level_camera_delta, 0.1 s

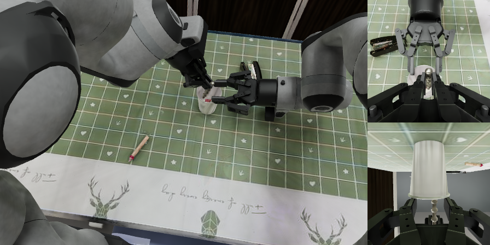R 96 714 473, -97 18 15, -15 0 -99, 44. L 57 664 472, 55 83 -10, -15 -2 -99, 9. Camera 812, 0 89 46, 100 0 0

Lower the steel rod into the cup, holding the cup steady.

R500504500500500500499 L506522508502501498491
